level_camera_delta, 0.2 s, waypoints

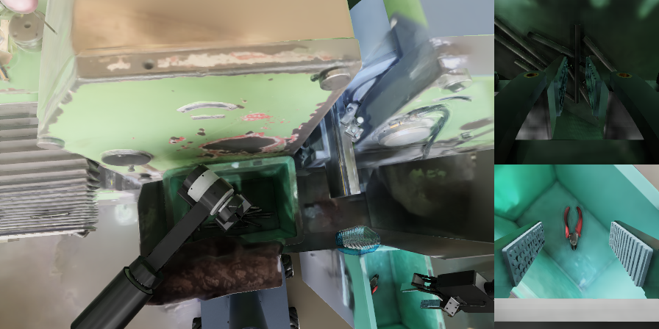R 525 798 -232, -27 91 -31, -76 -1 65, 62. L 6 825 1, 3 100 -2, 72 -1 70, 18. Camera 1037, 5 98 19, 100 -5 0

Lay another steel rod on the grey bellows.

R500500500500500500501 L501510499500500500502
